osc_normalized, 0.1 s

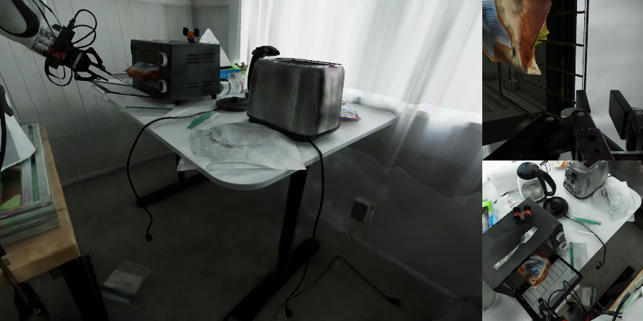R 315 411 81, 81 -5 -59, -59 -4 -80, 23. Camera 119 -658 250, 56 67 -48, 78 -63 3

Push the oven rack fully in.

[0.000, 0.000, 0.000, 0.000, 0.000, 0.000, 0.46]
